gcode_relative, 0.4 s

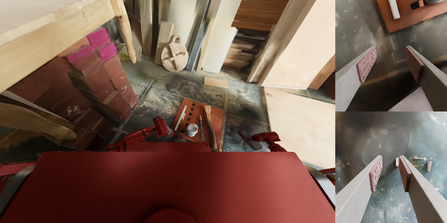R 353 -693 56, 20 -38 -91, -89 -46 0, 26. L 398 13 180, 16 -15 -98, -68 -73 0, 45. Base. Camera 115 2 928, 53 0 -85, 0 -100 0

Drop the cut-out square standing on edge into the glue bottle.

T1 G91 G1 X-6.3 Y-12.7 Z0.3 A-1.1 B0.2 C0.4 S26.2
T2 G91 G1 X0.0 Y0.0 Z0.0 A0.0 B0.0 C0.0 S45.5
M100 (base) 0.0 0.0 -0.2
